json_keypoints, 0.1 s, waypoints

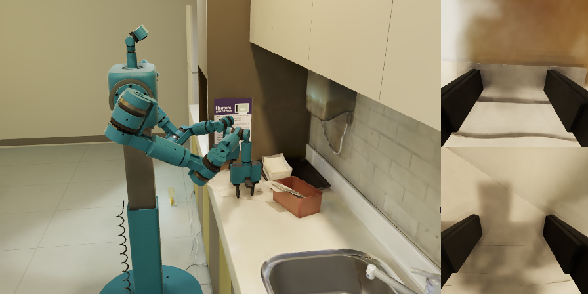R 484 -73 14, 0 2 -100, -99 -16 0, 64. L 431 237 16, -5 21 -98, 97 24 1, 61. Camera 125 -1769 884, 13 93 -34, 99 -14 0
{"right": {"points": [484.6, -74.9, 134.1, 525.6, -66.2, 14.0, 442.8, -79.7, 14.1]}, "left": {"points": [436.8, 211.2, 133.0, 470.8, 246.4, 16.1, 392.0, 226.7, 15.5]}}

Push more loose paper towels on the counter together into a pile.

{"right": {"points": [484.9, -74.8, 134.1, 525.8, -66.4, 13.9, 442.5, -79.5, 14.2]}, "left": {"points": [438.5, 189.8, 132.0, 470.6, 226.8, 15.3, 392.4, 205.9, 15.2]}}
